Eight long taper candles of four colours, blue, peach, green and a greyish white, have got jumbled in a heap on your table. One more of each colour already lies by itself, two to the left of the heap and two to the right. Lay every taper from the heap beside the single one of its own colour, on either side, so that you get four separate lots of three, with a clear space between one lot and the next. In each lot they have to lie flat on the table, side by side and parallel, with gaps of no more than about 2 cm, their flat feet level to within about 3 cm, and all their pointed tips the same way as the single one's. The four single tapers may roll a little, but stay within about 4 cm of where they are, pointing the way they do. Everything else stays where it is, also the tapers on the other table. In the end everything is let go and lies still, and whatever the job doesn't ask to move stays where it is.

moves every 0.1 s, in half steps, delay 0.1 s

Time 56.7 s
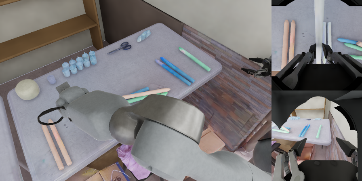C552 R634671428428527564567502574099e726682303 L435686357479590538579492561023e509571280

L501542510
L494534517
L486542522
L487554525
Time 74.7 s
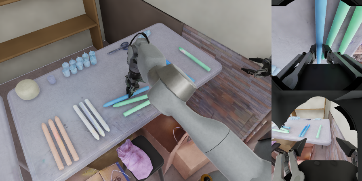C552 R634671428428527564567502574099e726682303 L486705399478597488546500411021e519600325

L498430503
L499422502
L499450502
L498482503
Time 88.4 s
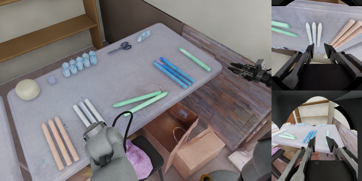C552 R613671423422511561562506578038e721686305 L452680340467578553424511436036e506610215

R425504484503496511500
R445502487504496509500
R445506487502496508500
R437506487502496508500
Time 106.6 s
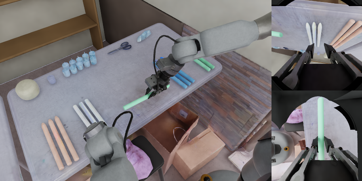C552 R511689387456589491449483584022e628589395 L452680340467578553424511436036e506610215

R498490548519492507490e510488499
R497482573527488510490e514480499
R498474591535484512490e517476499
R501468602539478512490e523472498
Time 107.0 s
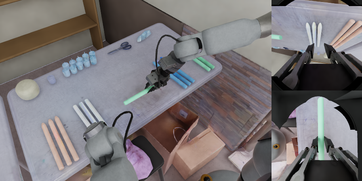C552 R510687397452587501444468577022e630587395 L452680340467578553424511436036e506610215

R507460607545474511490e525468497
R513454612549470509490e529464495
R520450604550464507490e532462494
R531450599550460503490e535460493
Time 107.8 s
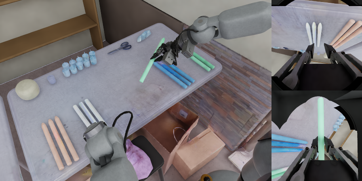C552 R520671436438575525423436504022e642573392 L452680340467578553424511436036e506610215

R601490558534458472490e539464486
R615498554529462468490e540466485
R627504550525466466490e540468485
R636508546520470463490e540470485
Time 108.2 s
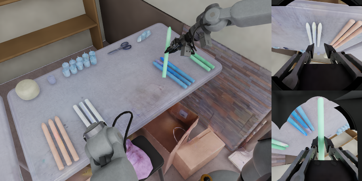C552 R541670447447581525417457465022e650566390 L452680340467578553424511436036e506610215

R637508540516474463490e536474484
R636506539513478463490e533476485
R628504532509484466490e529480487
R614502528506488471490e525484490
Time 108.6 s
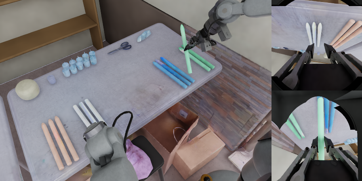C552 R569672456466590527417484446022e657561387 L452680340467578553424511436036e506610215

R595498521503490476490e521488492
R572498516503494480490e516490493
R541496509502498489490e510494495
R515496502e505496496
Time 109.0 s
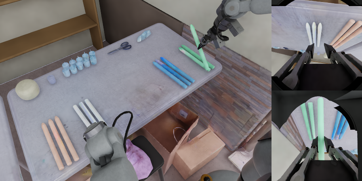C552 R585672459478594527419499441022e660559386 L452680340467578553424511436036e506610215

R504498500
hold
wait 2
R503518499
R506536499
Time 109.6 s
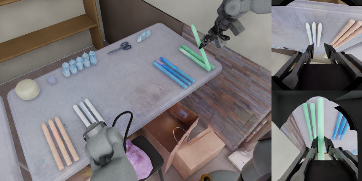C552 R587672460480594528419500441022e661559386 L452680340467578553424511436036e506610215

R507552497
R505554496
R497542505e478514510
R490530513e471514508
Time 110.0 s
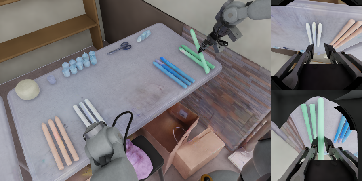C552 R588681460480594528419500441022e659562388 L452680340467578553424511436036e506610215

R480530528
R475540536
R473554535
R475560534
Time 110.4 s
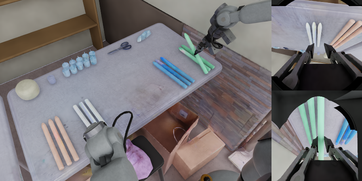C552 R584688465480594528419500441022e653568391 L452680340467578553424511436036e506610215

R479562527
R482562522
R487548513
R492536509
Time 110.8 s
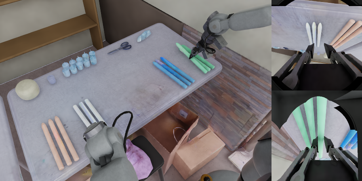C552 R581700469480594527419500441021e647577396 L452680340467578553424511436036e506610215

R494522506
R495518504
R494508501502500501514
R496504500502500501507
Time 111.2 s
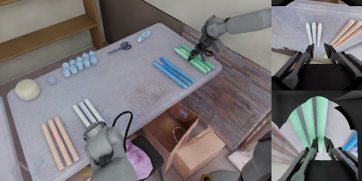C552 R580705470480594528419500441021e646580398 L452680340467578553424511436036e506610215

R497500498500500500505
hold
Re507504504
Re509504505
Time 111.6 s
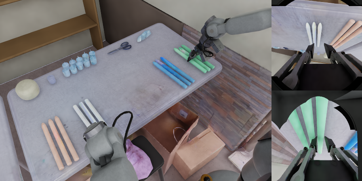C552 R580705470480594528419501441028e645580398 L452680340467578553424511436036e506610215

R500486500
R500470500
R499448502
R499440502
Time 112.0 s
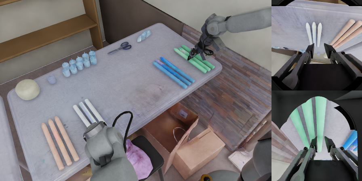C552 R580701470480594528419500441028e647579397 L452680340467578553424511436036e506610215

R500442500500500500509
R500446500500500500509
R500468500499500502507
R500488500
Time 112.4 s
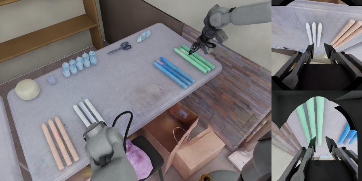C552 R580691471480594528419500441035e649574395 L452680340467578553424511436036e506610215

hold
hold
hold
R506488490509498505524
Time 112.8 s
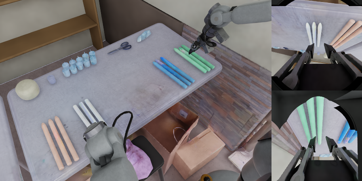C552 R580690471480594528419500441036e649573395 L452680340467578553424511436036e506610215

R513478480517500511524
R521470466521500515517
R526470457522498518505
R531468453523498519500
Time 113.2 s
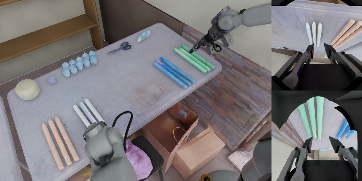C552 R582684468471587540419500441059e659566391 L452680340467578553424511436036e506610215

R530466451523500519500
R520484463513500510500
R511500479
hold
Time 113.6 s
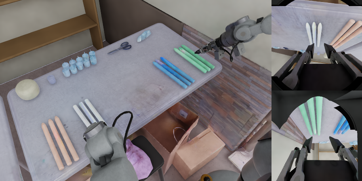C552 R586679462462578550419499441060e670560387 L452680340467578553424511436036e506610215

hold
hold
hold
hold
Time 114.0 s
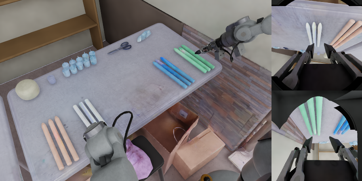C552 R586679461462578550419499441060e671560387 L452680340467578553424511436036e506610215

hold
hold
hold
hold
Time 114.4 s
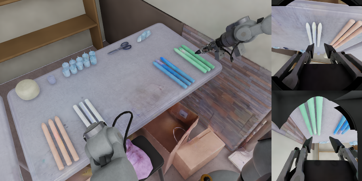C552 R586679461462578551419499441060e671560387 L452680340467578553424511436036e506610215

hold
hold
hold
hold
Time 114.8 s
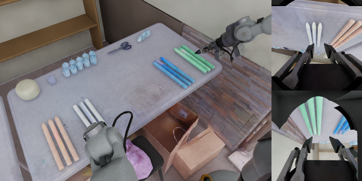C552 R586679461462578551419499441060e671560387 L452680340467578553424511436036e506610215

done
